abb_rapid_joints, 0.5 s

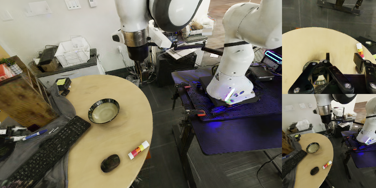R joints 3 -12 2 -148 -5 134 -4, 420 23 321, -2 -7 -100, -19 98 -6, 60. Camera 428 460 661, 1 -71 -70, -99 8 -10
MoveAbsJ [3.2,-12.1,1.5,-148.1,-5.0,134.2,-3.9], vmax, fine, tool0;
g_MoveTo 59.6;

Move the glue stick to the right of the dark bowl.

MoveAbsJ [6.8,-2.5,4.4,-146.1,-2.8,142.5,-7.1], vmax, fine, tool0;
g_MoveTo 59.7;
